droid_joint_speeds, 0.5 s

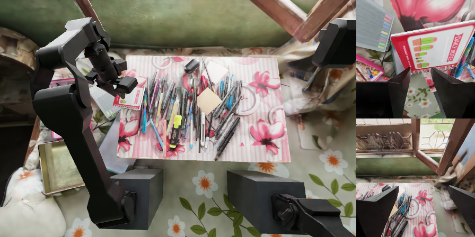R joints 0 70 74 -44 0 1, 353 -229 372, 76 1 -65, -1 -100 -2, 86. L joints 12 147 111 -79 -1 32, 362 307 37, -42 -7 -90, -31 -93 22, 35. Camera 147 60 634, 21 3 -98, 1 -100 -3

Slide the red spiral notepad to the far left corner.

[0.00, 0.00, 0.00, 0.00, 0.00, 0.00, 0.00, 0.00, 0.04, 0.00, 0.04, 0.00, 0.01, 0.59]
